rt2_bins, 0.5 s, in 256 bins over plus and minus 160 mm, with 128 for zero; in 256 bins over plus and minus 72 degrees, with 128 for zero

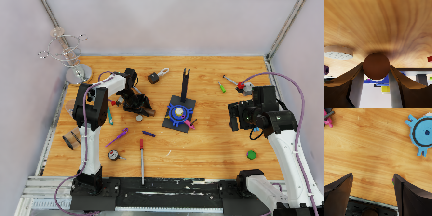R 218 -270 203, 56 15 -82, 26 -97 0, 62. L 364 109 18, -11 -36 -92, 95 -30 0, 32. Camera -163 7 962, 50 3 -86, 2 -100 -2

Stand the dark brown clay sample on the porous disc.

0 128 128 128 128 128 128 83 125 121 161 123 120 115 255
